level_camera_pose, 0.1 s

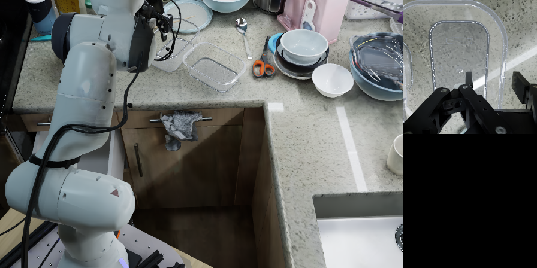R -145 1065 1190, 9 99 -9, -83 12 54, 52. Camera 1137, 0 81 59, 100 0 0
R464766547509599491417512554052

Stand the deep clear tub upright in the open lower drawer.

R465768549510599493417512554048
